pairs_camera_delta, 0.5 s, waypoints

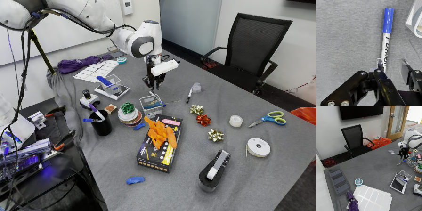R -17 -93 921, 5 75 66, -82 40 -40, 32. Camera 616, -5 -75 -66

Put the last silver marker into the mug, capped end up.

position x=+6 y=+48 z=+41 rotation rx=+0.5 ry=+0.7 rz=+0.6 grip=+1
